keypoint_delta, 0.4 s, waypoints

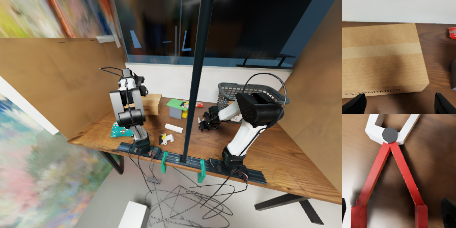R 288 598 558, -6 86 50, 99 0 12, 98. L -217 344 691, 17 58 80, 98 0 -21, 69. Camera 621, 0 63 78, 100 0 0

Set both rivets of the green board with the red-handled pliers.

R499502498495501497504501500 L501501499503499500495499501
